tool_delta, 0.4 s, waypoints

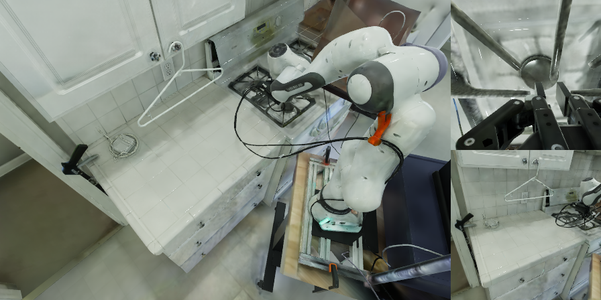R 287 852 869, 29 93 24, -65 0 76, 19. Camera 955, 0 84 55, 100 0 0

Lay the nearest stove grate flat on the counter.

R502502501500500500530
